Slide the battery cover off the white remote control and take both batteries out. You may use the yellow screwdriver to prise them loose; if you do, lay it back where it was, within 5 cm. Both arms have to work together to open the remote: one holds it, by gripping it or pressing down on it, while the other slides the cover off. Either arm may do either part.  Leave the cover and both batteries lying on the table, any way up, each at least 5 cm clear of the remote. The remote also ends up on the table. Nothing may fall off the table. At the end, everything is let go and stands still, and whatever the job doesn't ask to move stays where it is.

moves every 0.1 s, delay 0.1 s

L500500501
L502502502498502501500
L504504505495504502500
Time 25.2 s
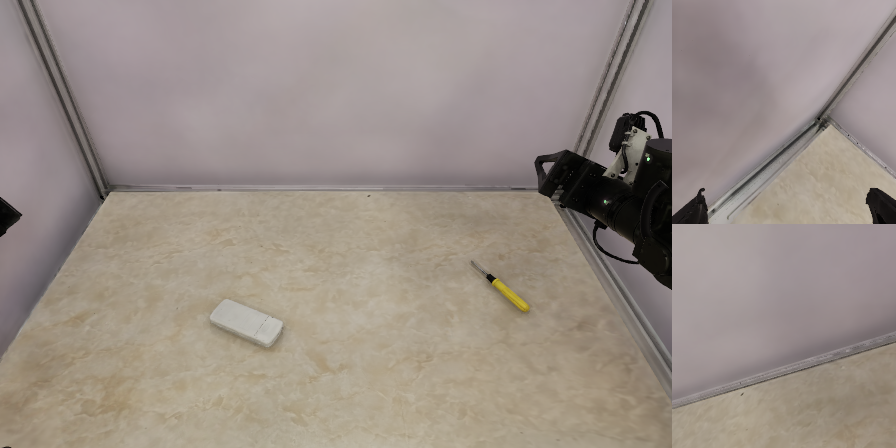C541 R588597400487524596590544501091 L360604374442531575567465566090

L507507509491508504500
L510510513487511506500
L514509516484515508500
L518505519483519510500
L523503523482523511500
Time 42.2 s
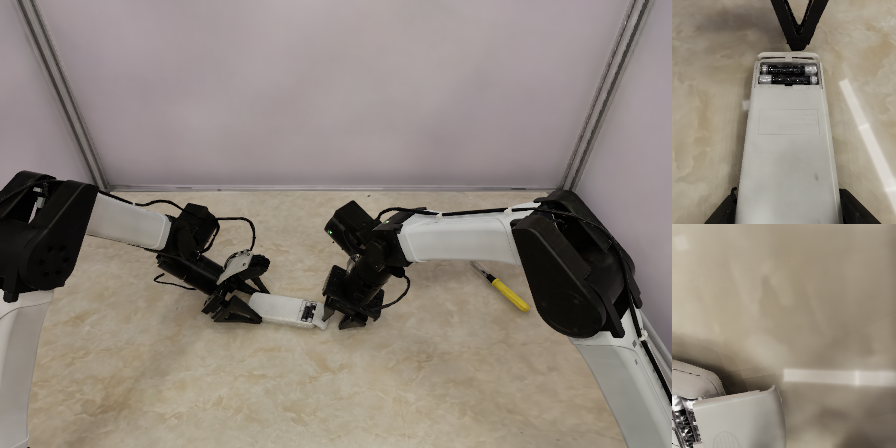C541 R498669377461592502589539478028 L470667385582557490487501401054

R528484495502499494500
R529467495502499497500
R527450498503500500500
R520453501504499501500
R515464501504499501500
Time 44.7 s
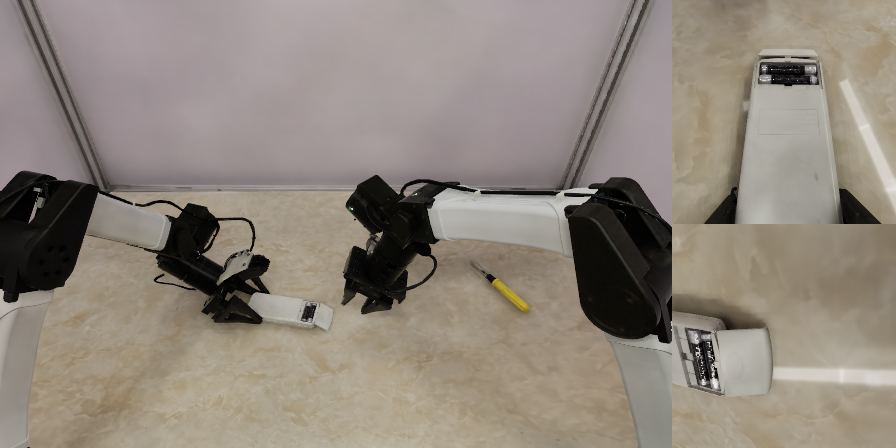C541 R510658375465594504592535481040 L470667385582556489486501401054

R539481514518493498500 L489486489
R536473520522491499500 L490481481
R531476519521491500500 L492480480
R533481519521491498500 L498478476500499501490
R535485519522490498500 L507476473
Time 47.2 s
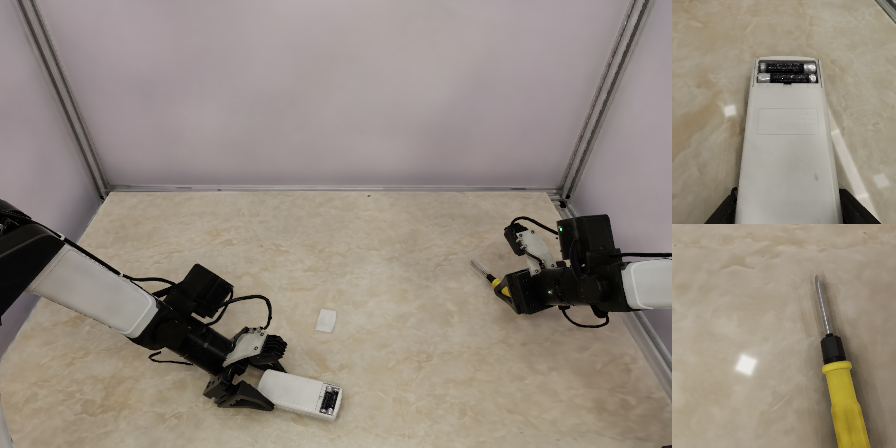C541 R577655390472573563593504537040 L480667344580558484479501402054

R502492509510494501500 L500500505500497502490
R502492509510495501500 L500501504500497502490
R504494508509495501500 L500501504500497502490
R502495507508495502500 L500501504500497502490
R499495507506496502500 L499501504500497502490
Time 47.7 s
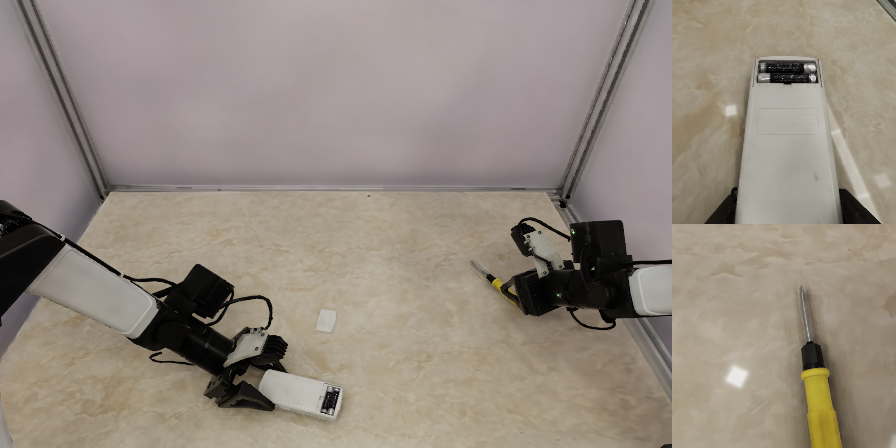C541 R580654391471569566592500540040 L480667344580558484479502402054

R496495506505496502500 L499501504500497502490
R495496505504496502500 L499501504500498502490
R495497505504497502500 L499501504
R495497505503497502500 L499501504
R496498504503498502500 L499501503
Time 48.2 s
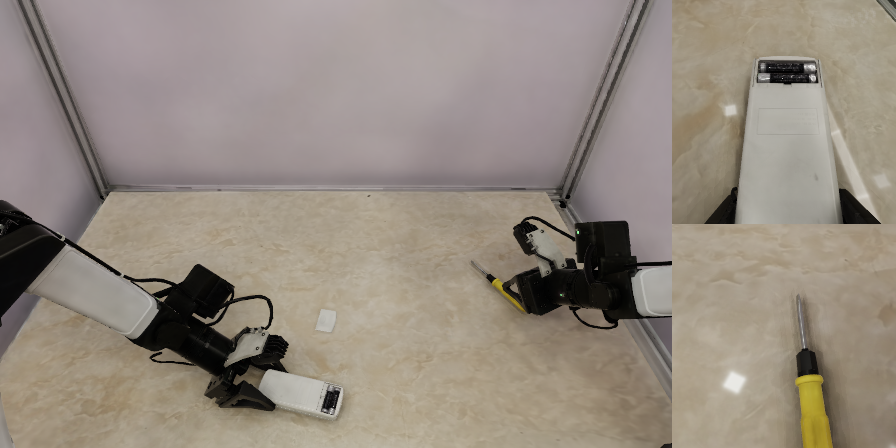C541 R579653393469567568591499542040 L481667344580558484480501402054

R497499502 L499501503
R499499501 L499501503
L499500503
L499500503
L499501503
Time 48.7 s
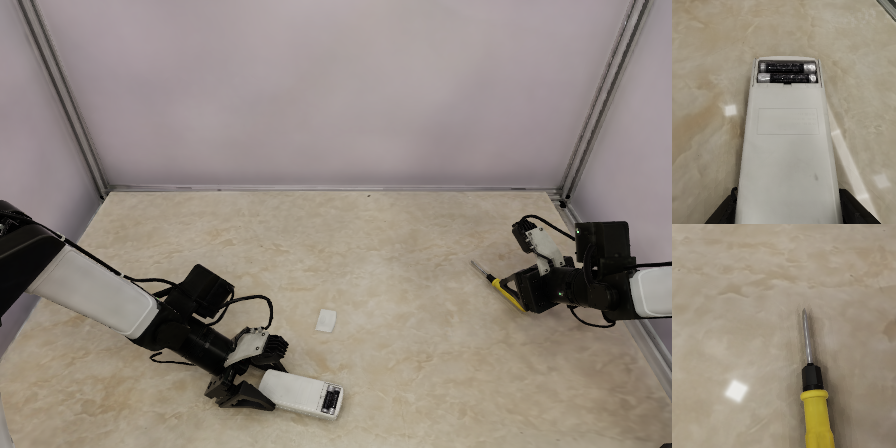C541 R578652393467565569590500543040 L481667344580558484480501402054

L499500504
L499500504
R505511507499498500500 L499500504
R507520513499497500500 L500500504
R508522516499497500500 L500500504
R504515517502496500500 L500500504
R500501521507496500500 L500500504
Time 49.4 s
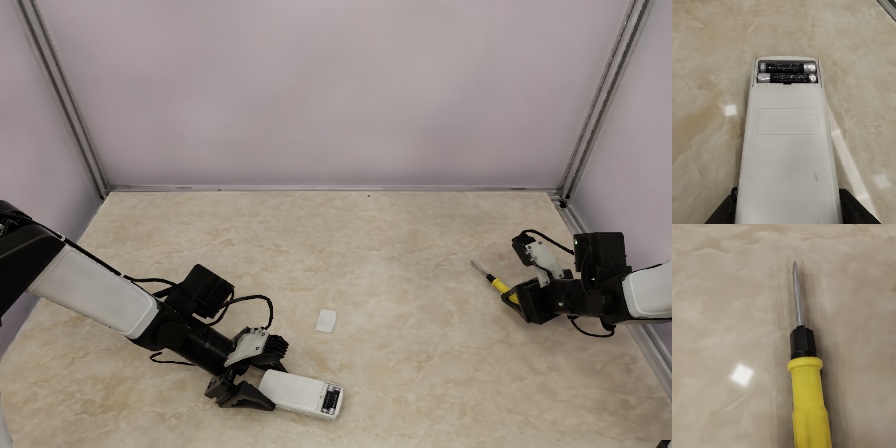C541 R581664392467571562590503544040 L481667344580558484480501402054

R500495523509496500500 L499500504
R500494521508497500500 L499500504
R499494518507498500500 L499500504
R499494516506499500500 L500500504
R498497514505499500500 L500500504
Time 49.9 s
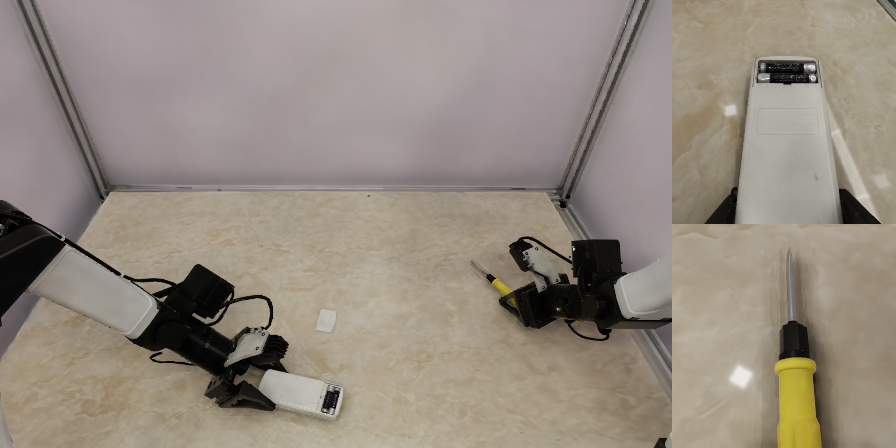C541 R581667396465568565589501546040 L481667344580558484480501402054

R499499512504499500500 L500500504
R499502510 L500500504
R499504507 L499500504
R499504505 L499500504
R500504503 L499500504
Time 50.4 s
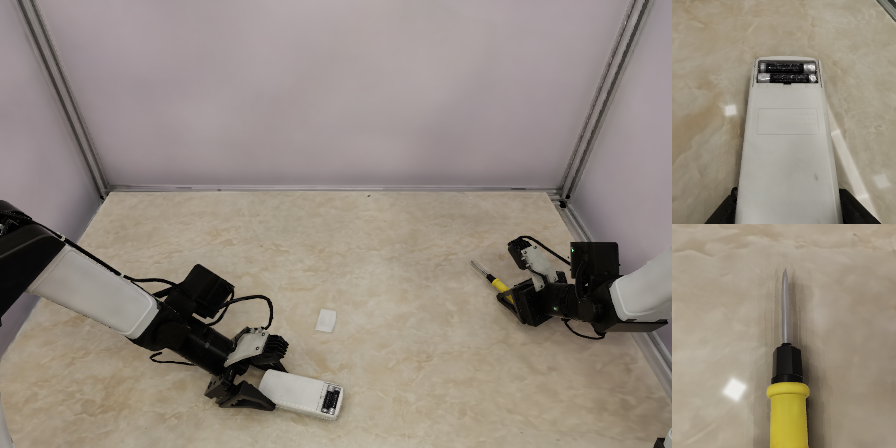C541 R581666398464564568588499548040 L481667344580558484480501402054

R501504502 L500500504
R501504501497501500500 L500500504
R501504501497501500500 L500500504
R501504501497501500500 L500500504
R501504501497501499500 L499500504
R501504501497501499500 L499500504
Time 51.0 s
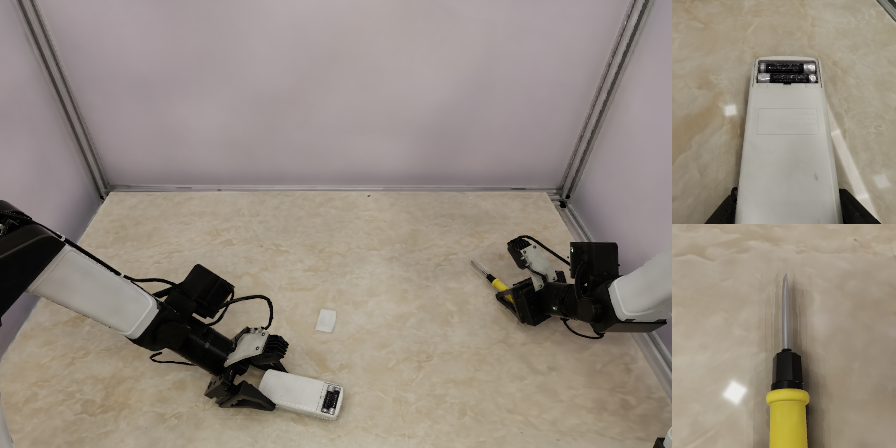C541 R581666399463563568588499548040 L481667344580558484480501402054

R501504499497501499500 L499500504
R501503498 L500500504
R501504497 L500500504
R501503497 L500500504
R501503497 L500500504
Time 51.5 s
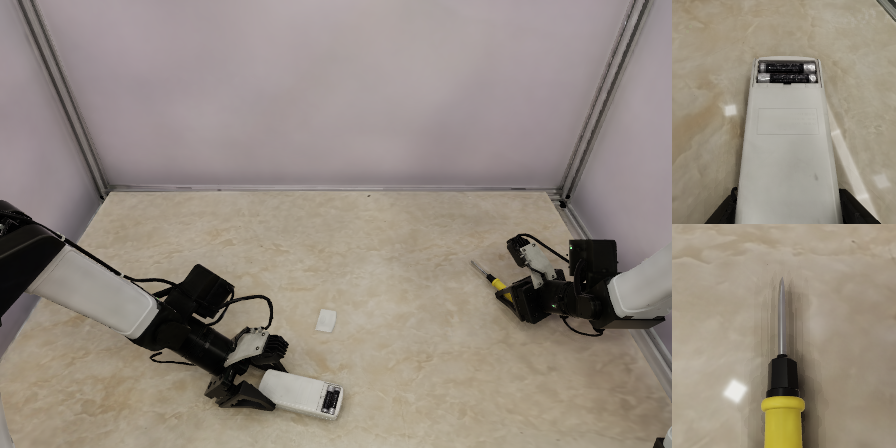C541 R581666399464564568588500548040 L481667344580558484480501402054

R500503497498500500460 L499500504
R500503497498500500460 L499500504
R500503496498500500477 L500500504
R500503496498500500485 L500500504
R500503496498500500485 L500500504
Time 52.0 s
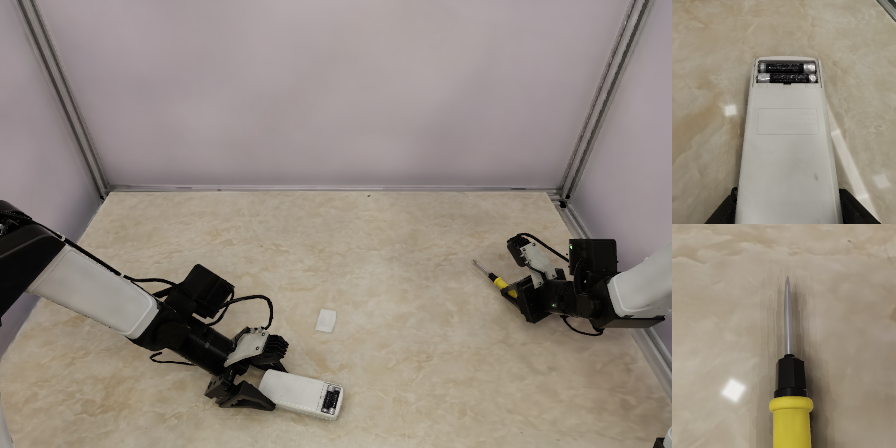C541 R581667400464564568588499547016 L481667344580558484480501402054

R499503496499500500485 L500500504
R496491494499498498490 L499500504
R493480492499496496490 L499500504
R488472488501492492490 L499500504
R480466488504487488490 L500500504
R474461491509483485490 L500500504
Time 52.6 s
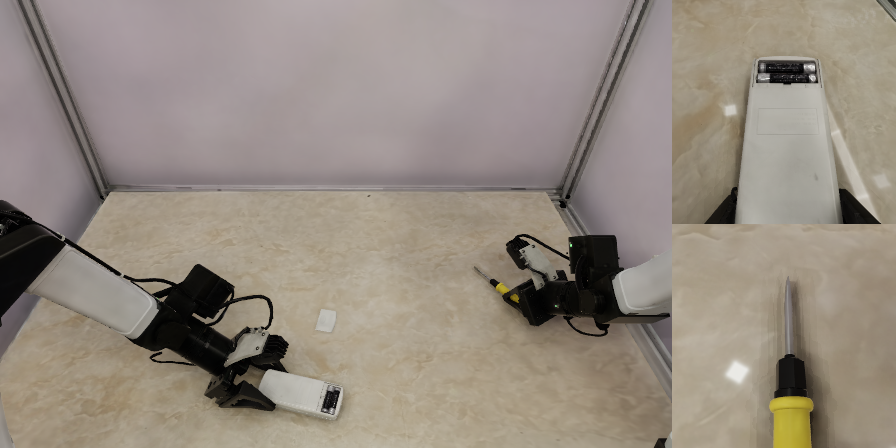C541 R579666393466572560586498551016 L481667344580558484480501402054

R472457495513481484490 L500500504
R472455498515480483490 L500500504
R471454500517479482490 L499500504
R470454502517479482490 L499500504
R470454501518478482490 L499500504
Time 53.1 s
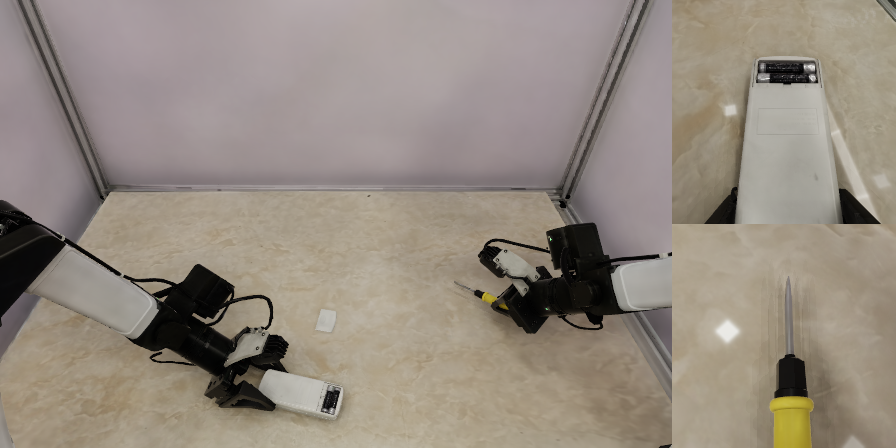C541 R567658384468579553566479572016 L481667344580558484480501402054

R470455501517479483490 L500500504
R471456501517479483490 L500500504
R470457501517479484490 L500500504
R469457501517479484490 L499500504
R469458500517479485490 L499500504
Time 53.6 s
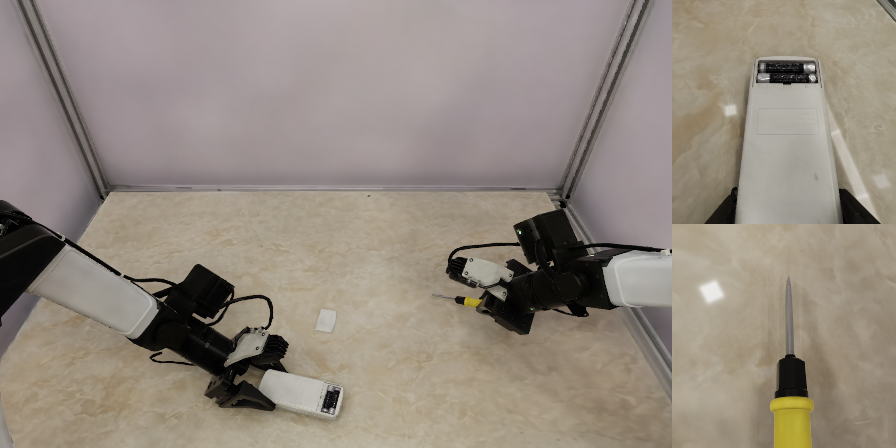C541 R557653377472583549540464584016 L481667344580558484480501402054

R468458500517479485490 L500500504
R468459500517480486490 L500500504
R467460500516480486490 L500500504
R466460499516480487490 L500500504
R466461499515480487490 L500500504
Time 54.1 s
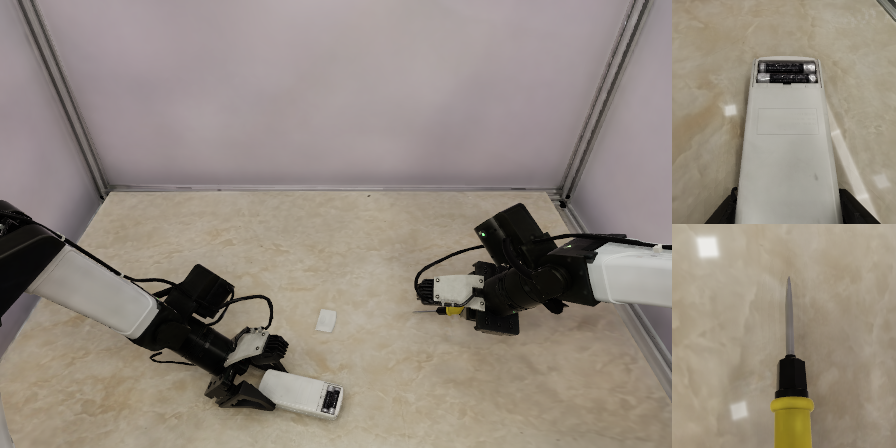C541 R546647369478586547505453588016 L481667344580558484480501402054

R466464499515480487490 L499500504
R466468498514481487490 L499500504
R466473497513481486490 L500500504
R466475496512481486490 L500500504
R465475496512481486490 L500500504
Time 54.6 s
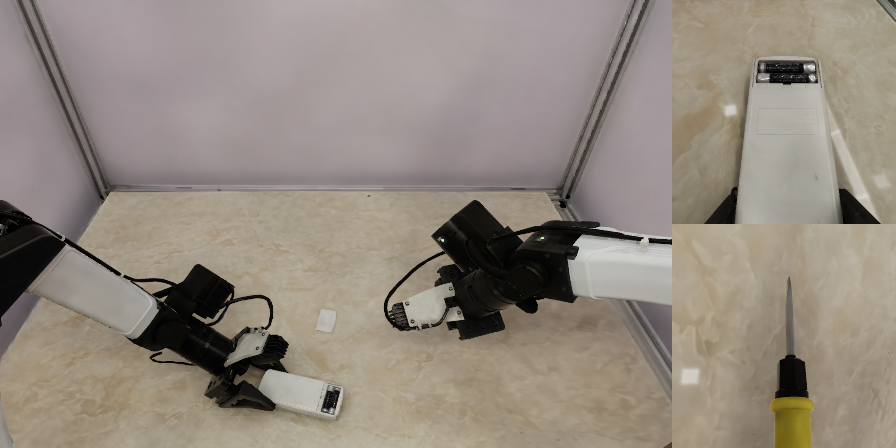C541 R536642362485586548471450582016 L481667344580558484480501402054

R464475496512481487490 L500500504
R464476495512481487490 L499500504
R464477494511481487490 L499500504
R464478494511481487490 L499500504
R464479494511481487490 L500500504
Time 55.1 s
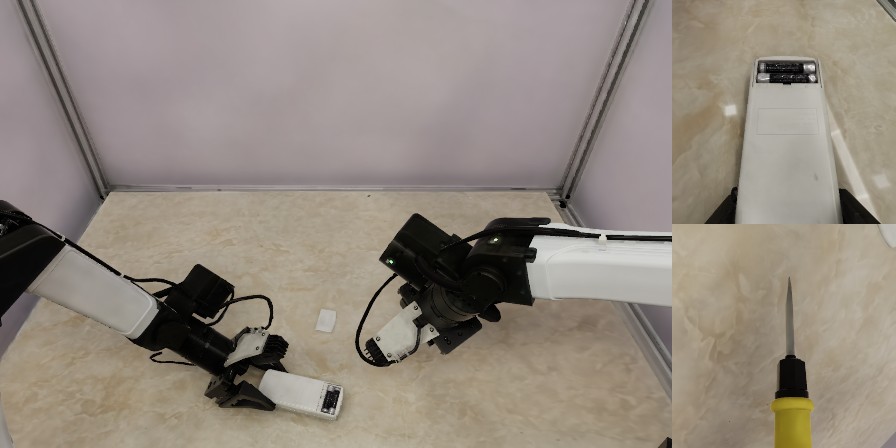C541 R525639355492586550441456567016 L481667344580558484480501402054

R464481493510481487490 L500500504
R464482492510481487490 L500500504
R464483492510480487490 L500500504
R464483491510480487490 L499500504
R464484491509480487490 L499500504
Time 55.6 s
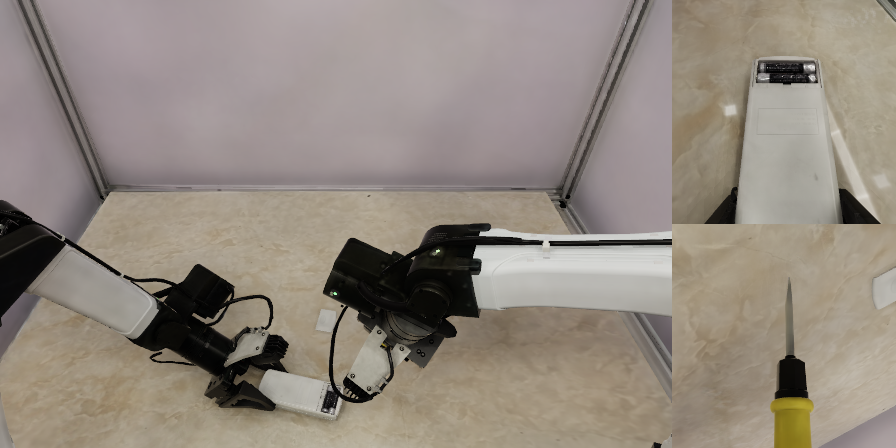C541 R515638348499585553417469547016 L481667344580558484480501402054

R464485490509480487490 L499500504
R464487490509481487490 L500500504
R466488490508481487490 L500500504
R473489494507486492490 L500500504
R477489496507488494490 L500500504
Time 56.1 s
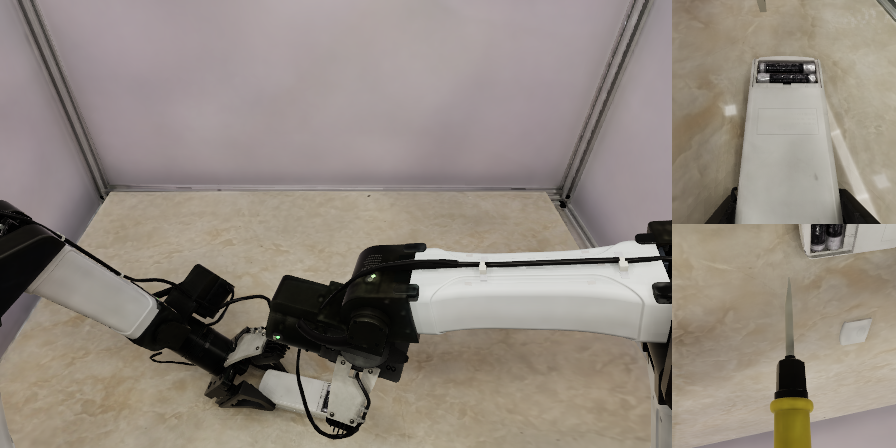C541 R505638341503582557404487524016 L481667344580558484480501402054

R480490497507489495490 L499500504
R477489498507489496490 L499500504
R477491497506491498490 L499500504
R480493499505492499490 L499500504
R482494500505494501490 L500500504
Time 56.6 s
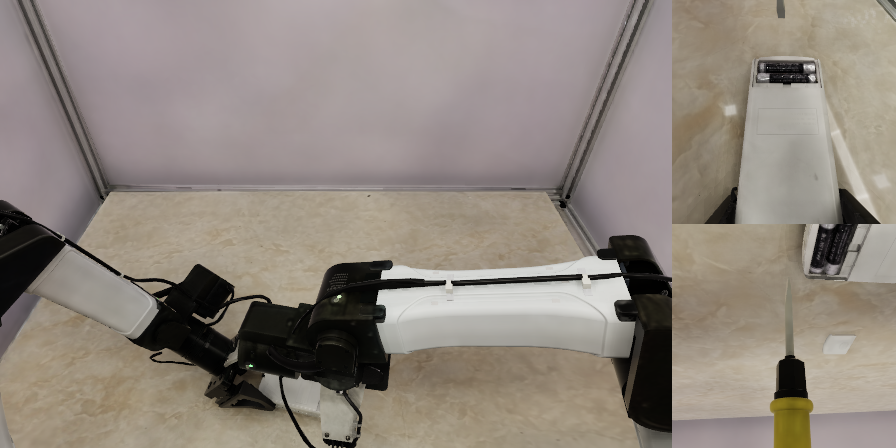C541 R502639338506580560401498513016 L481667344580558484480501402054

R482495501505494502490 L500500504
R481495500505494502490 L500500504
R479496500504494503490 L499500504
R480494501504496504490 L499500504
R483492502504497505490 L499500504
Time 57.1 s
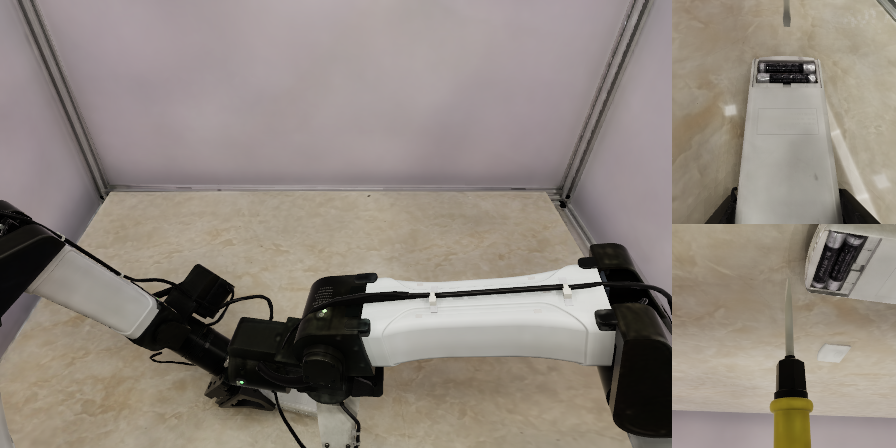C541 R501641337508579561400503508016 L481667344580558484480501402054

R485490503504498506490 L500500504
R485489503504498507490 L500500504
R485489503504498507490 L500500504
R485489503504498507490 L499500504
R486490502503499507490 L499500504
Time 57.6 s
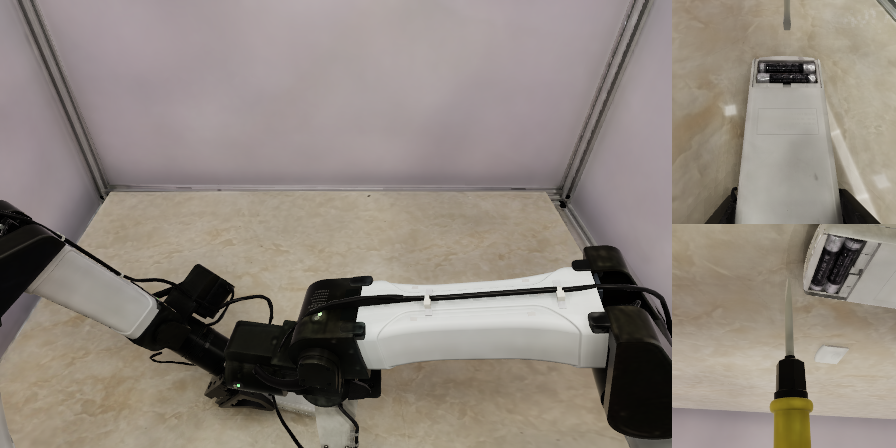C541 R500641337507578562400504507016 L481667344580558484480501402054

R487492502502499506490 L499500504
R491494502501500505490 L500500504
R496497501 L500500504
L500500504
L500500504
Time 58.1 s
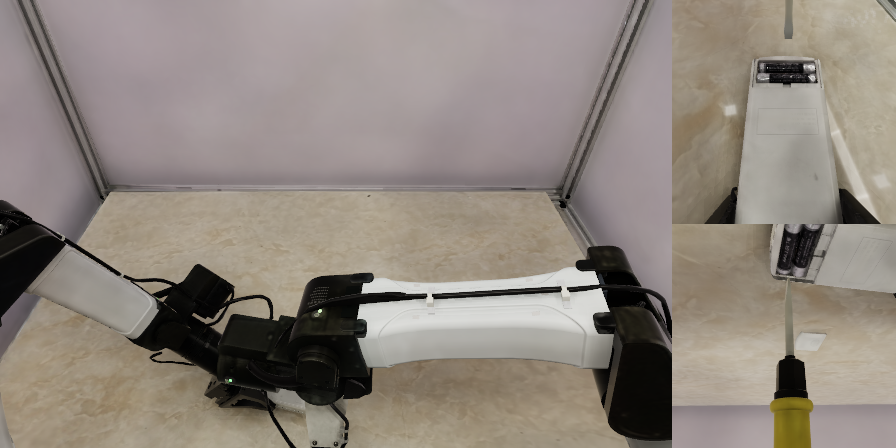C541 R496638338502577564400498506016 L481667344580558484480501402054

L499500504
L499500504
R502501500 L499500504
L500500504
R502500500 L500500504
L500500504
L499500504
L499500504
R502505499500499500490 L499500504
R503509499499498500490 L500500504
R503508499 L500500504
R501506499 L500500504
R499502499499498502490 L500500504
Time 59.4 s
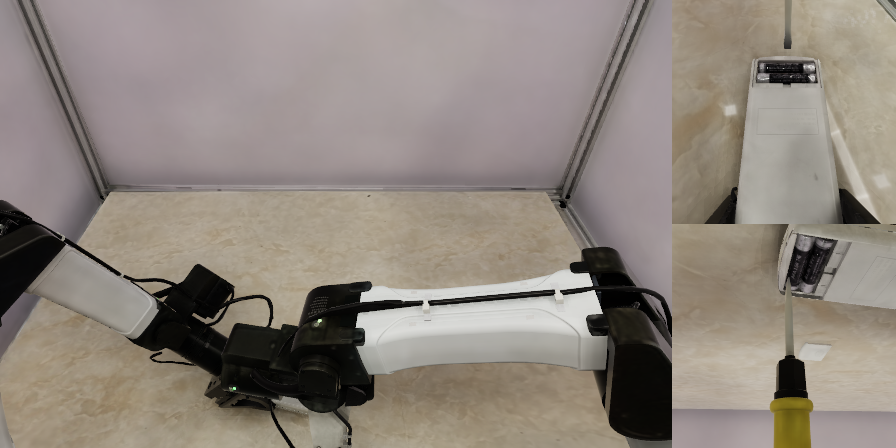C541 R497642338503577563400500505016 L481667344580558484480501402054

R499502499499498502490 L499500504
R500502499 L499500504
R500502499 L499500504
R500501499 L500500504
R501502499 L500500504
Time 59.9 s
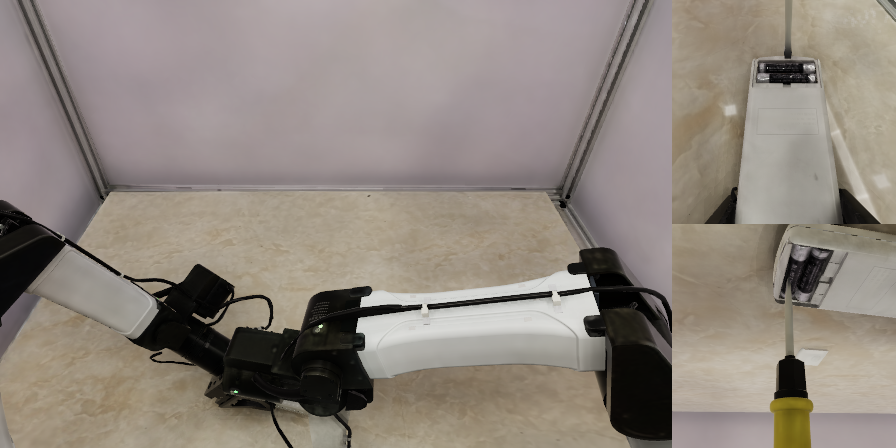C541 R497644338502577564400499504016 L481667344580558484480501402054

R500501499 L500500504
R500502499 L499500504
L499500504
L499500504
L500500504
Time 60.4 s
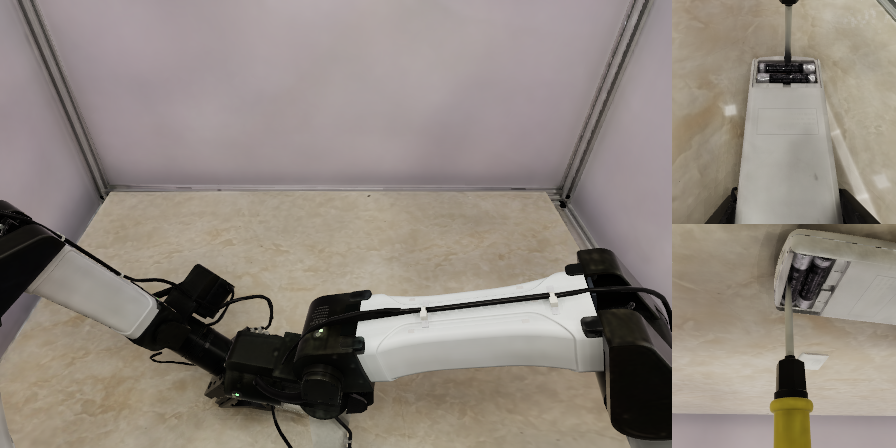C541 R497645338502577564400500504016 L481667344580558484480501402054

L500500504
R500498499 L500500504
R499498498 L499500504
R499498498 L499500504
R500500499 L500500504
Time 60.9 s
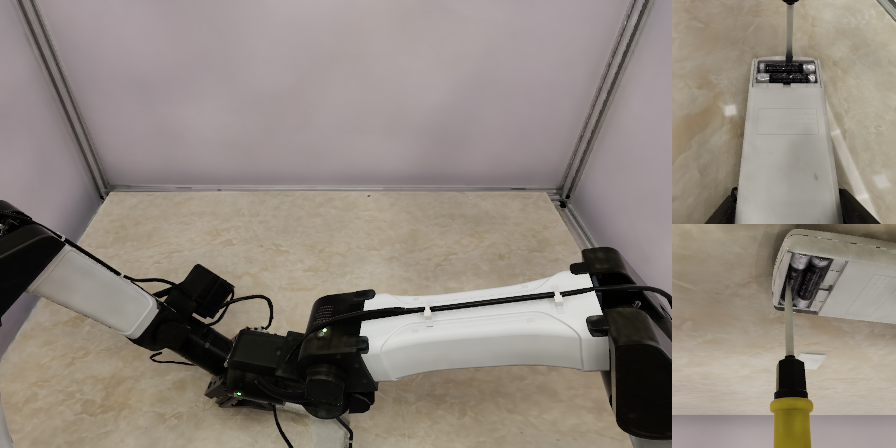C541 R497644337500577563400498503016 L481667344580558484480501402054

L500500504
L500500504
L500500504
L499500504
L499500504
R502505499499499499490 L499500504
R502509498498499498490 L500500504
R505519494495499496490 L500500504
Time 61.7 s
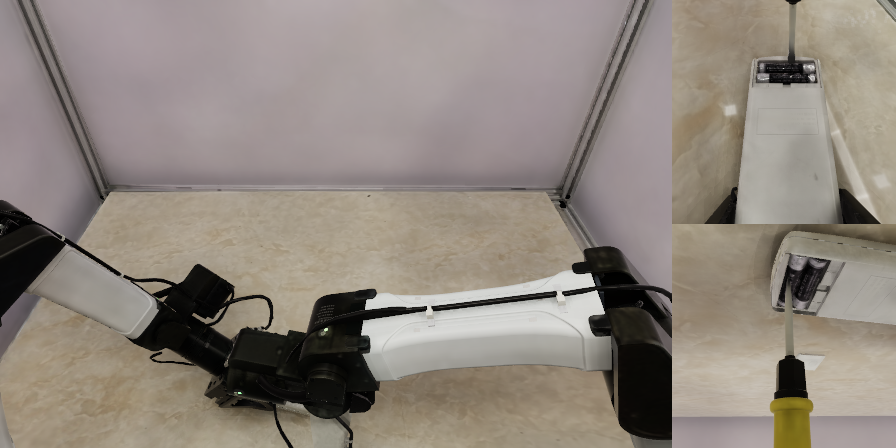C541 R497645337500578563400498503016 L481667344580558484480501402054

R507527490492500494490 L500500504
R510537486489500491490 L499500504
R514546482486500488490 L499500504
R514548481485500488490 L499500504
R515549480485500487490 L500500504
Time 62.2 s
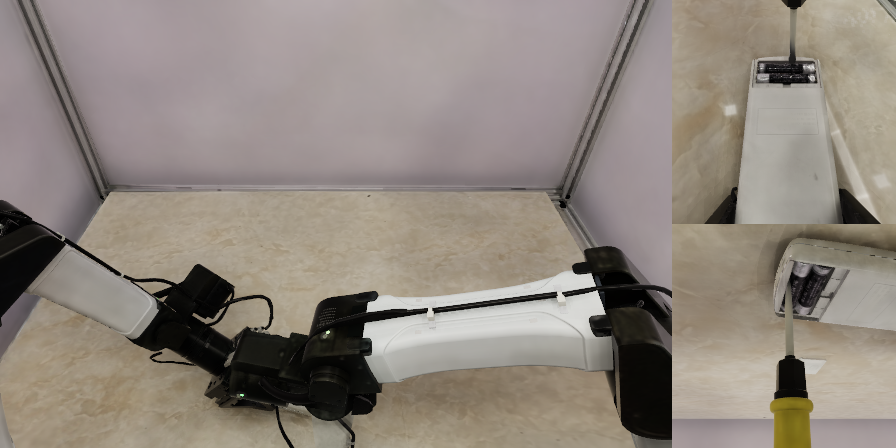C541 R497646337500578563400498503016 L481667344580558484480501402054

R515550480485499487490 L500500504
R516551479484499487490 L500500504
R517552479484500487490 L499500504
R517552479484500486490 L499500504
R517553478483500486490 L499500504
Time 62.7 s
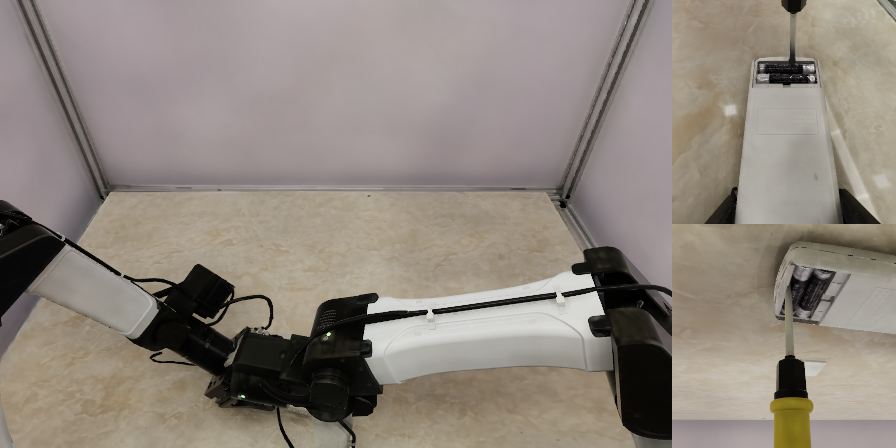C541 R497646337500578563400498502016 L481667344580558484480501402053

R517553477483500486490 L499500504
R515547480485500488490 L500500504
R512540483488500489490 L500500504
R506523492494500494490 L499500504
R500506500500501499490 L499500504
R500507500 L499500504
R500508500 L500500504
R500508499 L500500504
R500508499 L500500504
R500508499 L499500504
R500509499 L499500504
R500508499 L499500504
R500508499 L499500504
R500508499 L500500504
R500508499 L500500504
R500508499 L499500504
R500507499 L499500504
R500507499 L499500504
R500507499 L499500504
R500506500 L499500504
R500506500 L500500504
R500506500 L500500504
R500506499 L500500504
R500506499 L499500504
R500506500 L499500504
R500506500 L499500504
R505520494495500495490 L499500504
R509533487491499492490 L500500504
R512539484489500491490 L500500504
R515546481487499489490 L499500504
R518553478485500488490 L499500504
R519554478485500489490 L499500504
R520555477485500489490 L499500504
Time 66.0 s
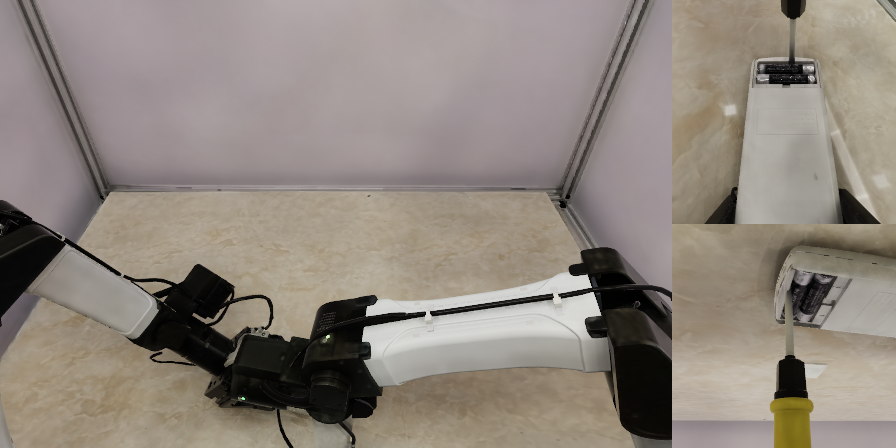C541 R497647337500578563400498502016 L481667344580558484480501402053

R519546480488500494490 L500500504
R517537484490500499490 L500500504
R517530486493499505490 L499500504
R517525488496499510490 L499500504
R517523488497499514490 L499500504
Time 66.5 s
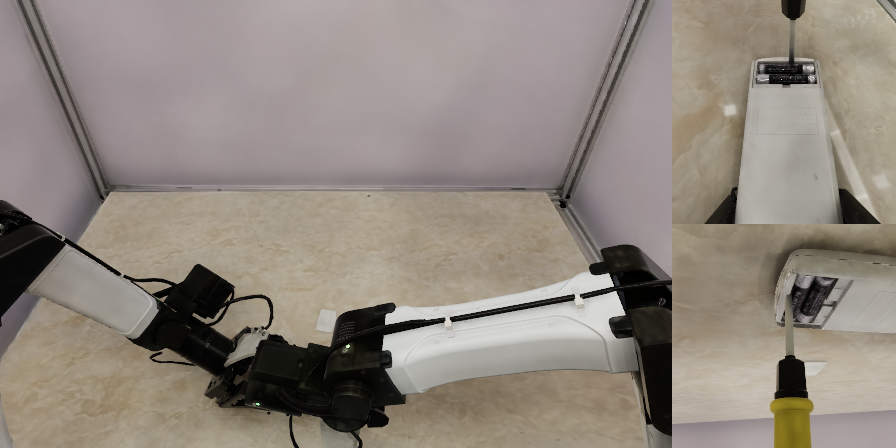C541 R499647337492575565401488502016 L481667344580558484480501402053

R517522489498499517490 L499500504
R516521490499501519490 L499500504
R515521491499502520490 L499500504
R514520491499504521490 L499500504
R513519492499505522490 L499500504
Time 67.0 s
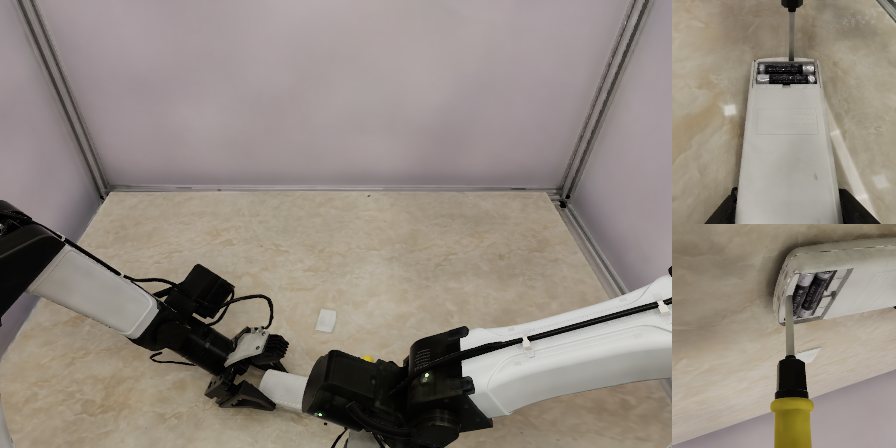C541 R504648336474567569408461502016 L481667344580558484480501402053

R511519493498507523490 L499500504
R510519494497508523490 L499500504
R508520495494510523490 L499500504
R508519494492510522490 L499500504
R509518493491510521490 L499500504
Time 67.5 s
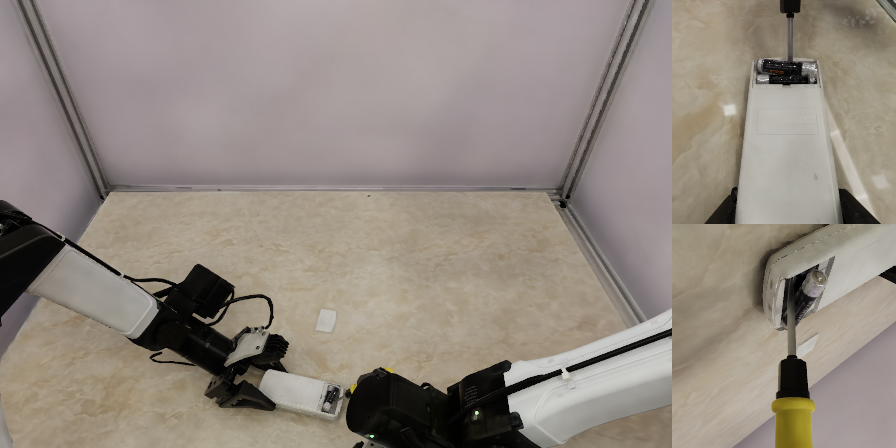C541 R507650336463557574425435512016 L481667344580558484481500402053

R508518493490511521490 L499500504
R507518493489510522490 L499500504
R506518493489509523490 L499500504
R504518493488508524490 L499500504
R503518493488507525490 L499500504
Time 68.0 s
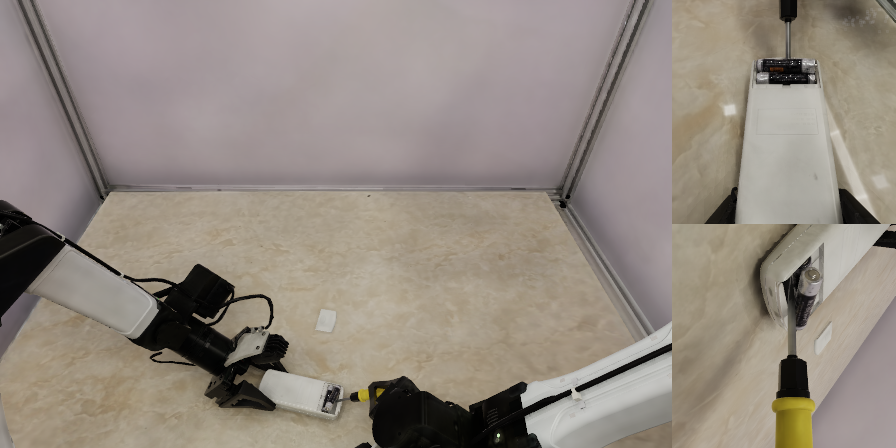C541 R510654335459552575449419528016 L481667344580558484481500402053

R503517494488506523490 L499500504
R503515494489505521490 L499500504
R503511494490504515490 L499500504
R502509495490503511490 L499500504
R506505494492501506490 L499500504
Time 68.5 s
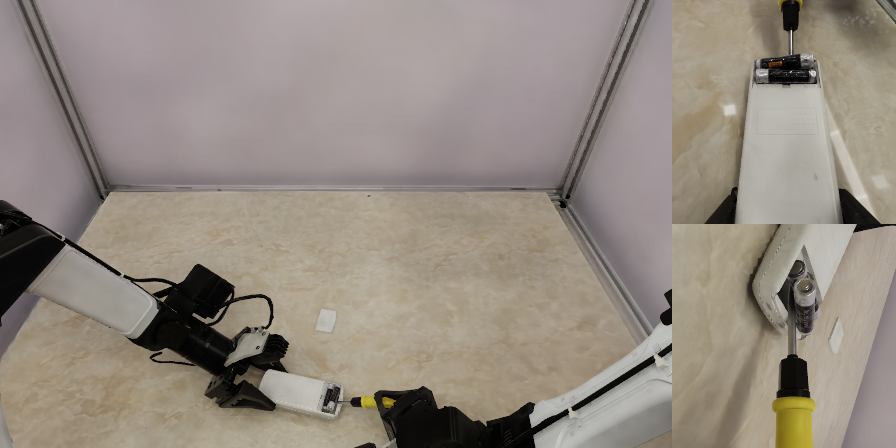C541 R511657335454548574472412539016 L481667344580558484481500402053

R510502494493500503490 L499500504
R517497493494499500490 L499500504
R524493492496499497490 L499500504
R530488493498500495490 L499500504
R532485495499501494490 L500500504
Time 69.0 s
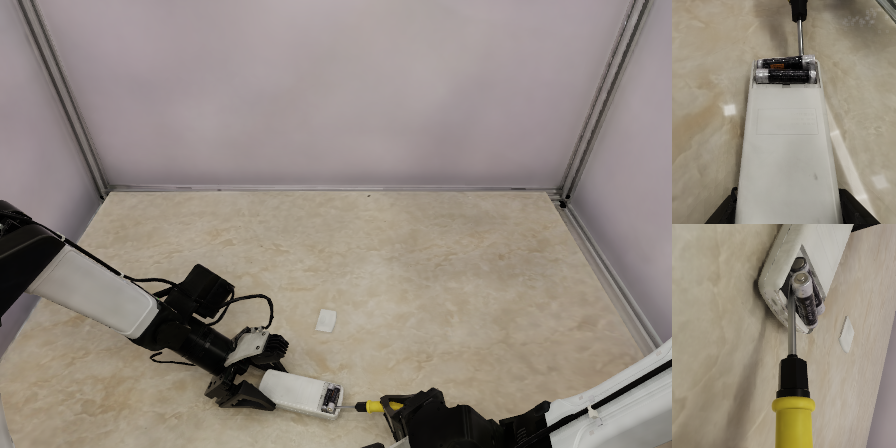C541 R516655332452552570475415546016 L481667344580558484481500402053

R530476497500501493490 L500500504
R527467497500501493490 L499500504
R517470499501502496490 L500500504
R507476501 L500500504
R499483502 L500500504
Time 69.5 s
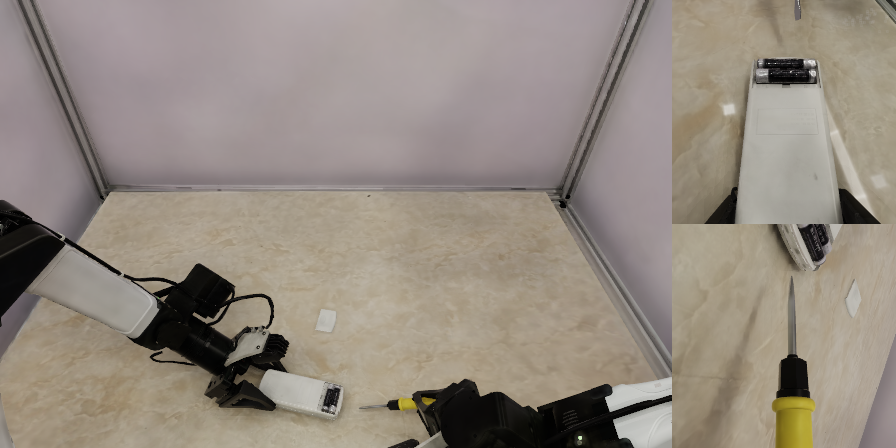C541 R525650331457558569467418547016 L481667344580558484481500402053

R497485502502501503490 L500500504
R493482503503501505490 L500501503
R491480503503501507490 L500501503
R491480503503501507490 L499501503
R493482503503501506490 L499501502
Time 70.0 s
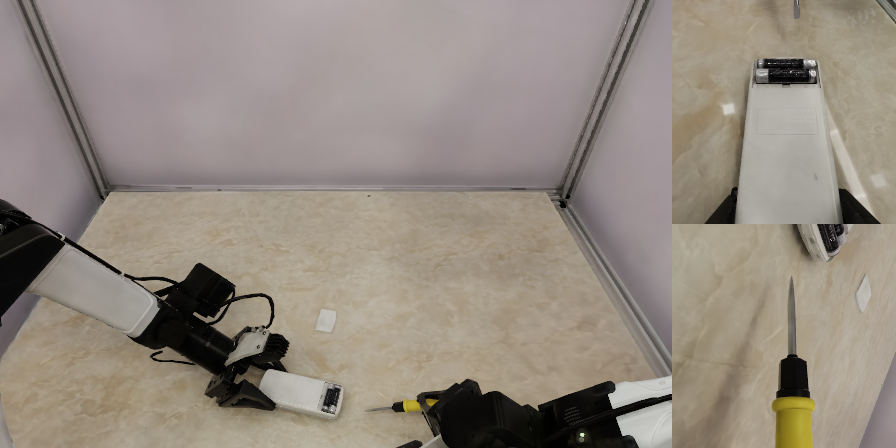C541 R525650331458559569465419548016 L481667344580558484480500402053

R496487503502502505490 L499501502
R499493503502502503490
R500498502 L499501502
hold
hold
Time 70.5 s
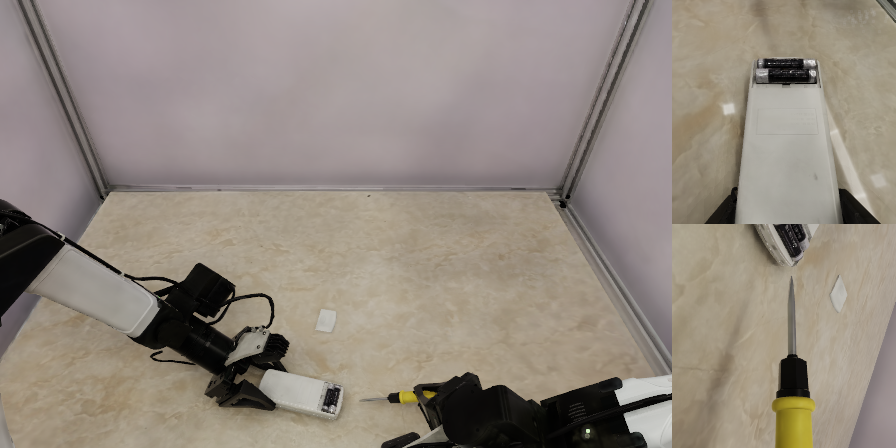C541 R524646331457556571469417546016 L481667344580558484480500402053

hold
hold
hold
hold
R501502499
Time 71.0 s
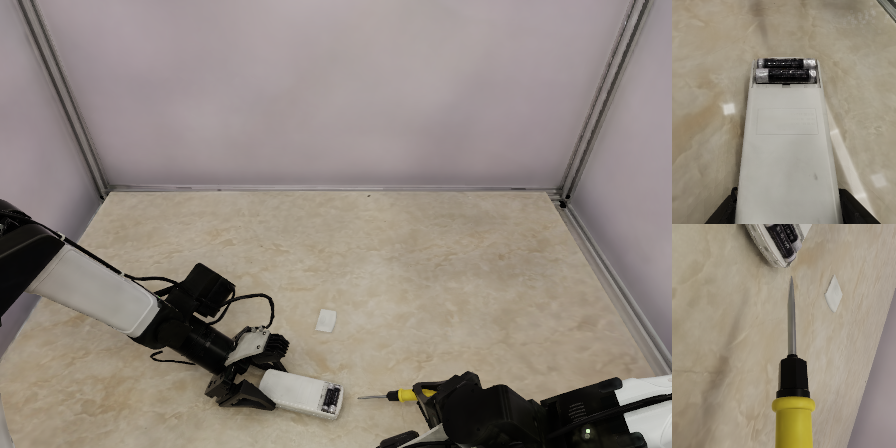C541 R524646332456555571471416546016 L481667344580558484480500402053

R501502499
R501503499
R501503500
R501503500
R511501511496504504490
R520499523493509509490
R528498531489513514490
R531498534488515517490
R527500530486513518490
R525503528486511518490
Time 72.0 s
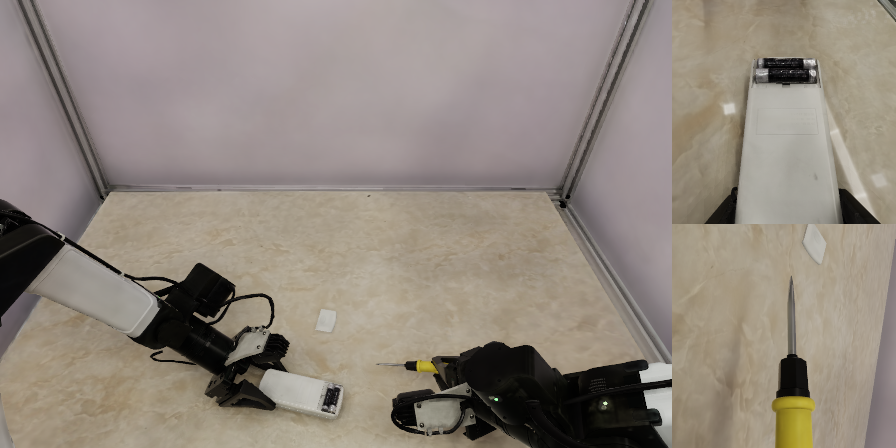C541 R534643345462554575493418556016 L481667344580558484480500402053

R524505528485511519490
R523506527486510520490
R521506526486510520490
R520506526486509521490
R519506526487509522490
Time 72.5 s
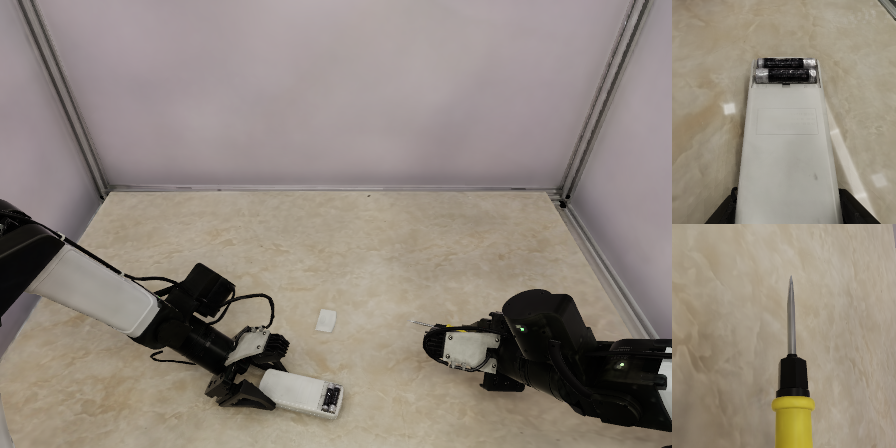C541 R548644360468558575524428566016 L481667344580559484480500402053

R518507527487509522490
R516508527487509522490
R515507528487509523490
R514503531489509524490
R513498536491510525490
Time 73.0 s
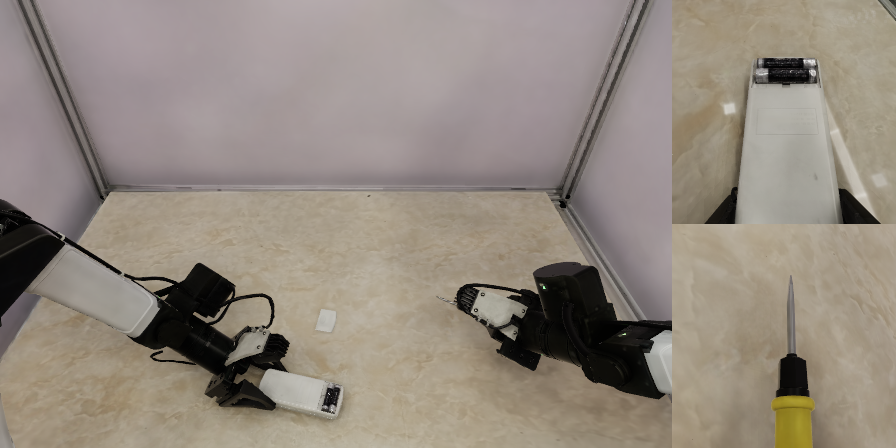C541 R562651371472565570552449568016 L481667344580559484480500402053

R512494539493510525490
R512494540494510525490
R504491529497505519490
R506494528496505519490
R508495530496506519490
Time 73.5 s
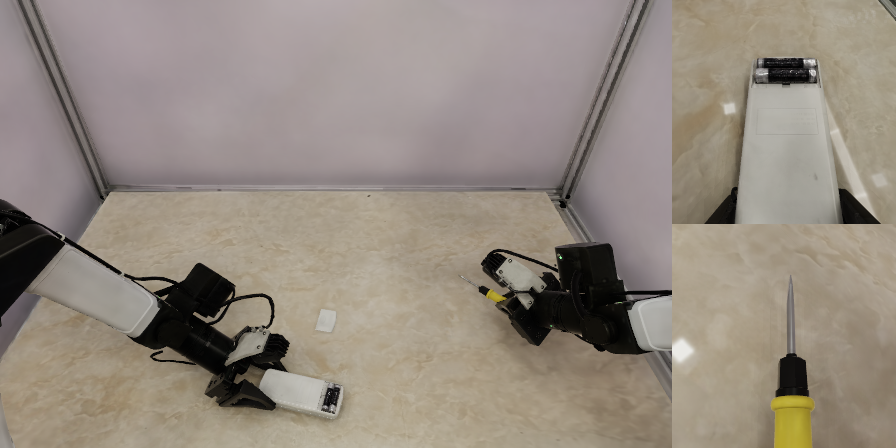C541 R571654383471567569573469561016 L481667344580559484481500402053

R506495526497505517490
R510499528496507516490
R509501527496506517490
R510504530496507517490
R513507529496507516490
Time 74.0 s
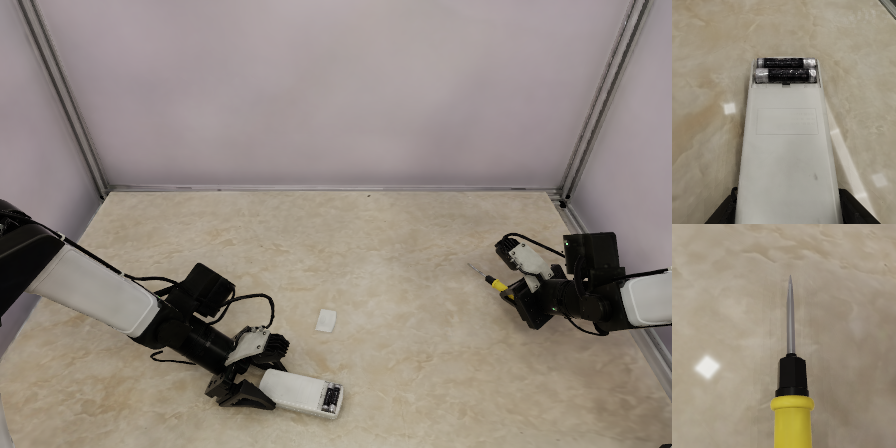C541 R578659393470568567584486552016 L481667344580559484481500402053

R508507522498505514490
R502506518500502512490
R499505514501500510490
R497504511503499508490
R496501510504498506490
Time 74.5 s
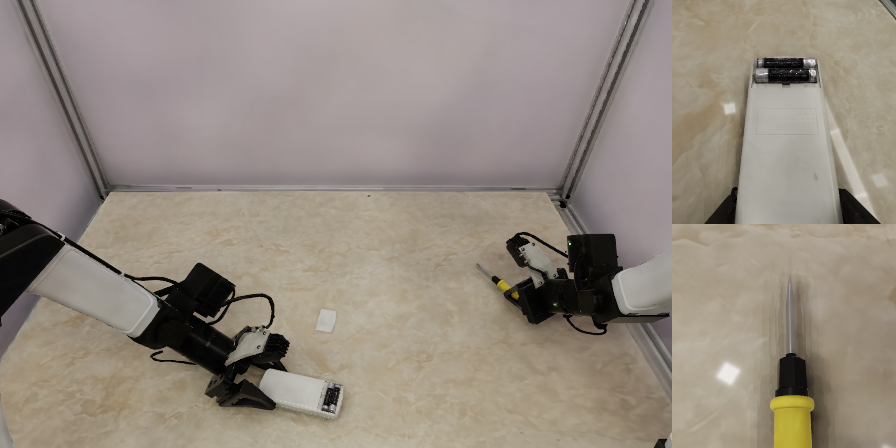C541 R582666397469569565589498545016 L481667344580559484481500402053

R496499509504497505490
R496499505503497504490
R496499503502497504490
R497498502501497503522
R497498501500497503522
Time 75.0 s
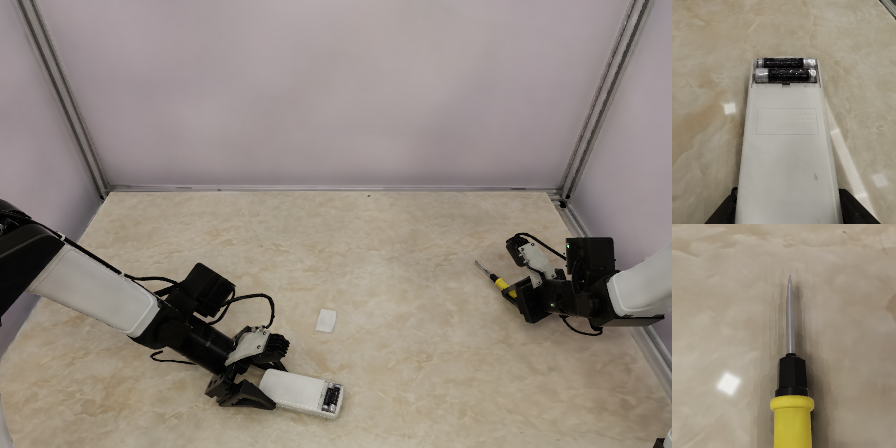C541 R582667399468567567589498545017 L481667344580559484481500402053

R497498501500497503520
R497498500500497503500
R497499501500497503500
R498499501500497502500
R498499501
